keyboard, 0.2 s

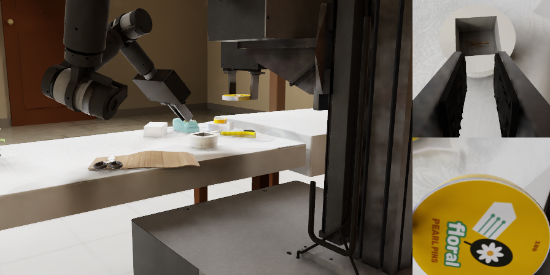R 111 115 1284, -1 100 0, 64 1 -77, 84. L -60 167 1192, 52 74 42, 63 -1 -78, 15. Camera 265, 0 19 98, 100 0 0

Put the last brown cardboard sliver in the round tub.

R> x10 L> z3
